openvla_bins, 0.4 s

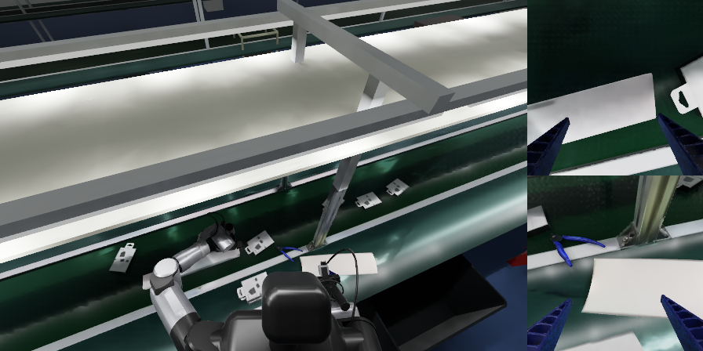R 265 480 1159, -13 -22 97, 99 -12 10, 103. L -194 397 1254, -3 43 90, 99 -12 9, 103. Camera 1284, -2 -65 -76

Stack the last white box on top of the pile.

128 128 128 128 128 128 255 165 118 137 138 168 173 254
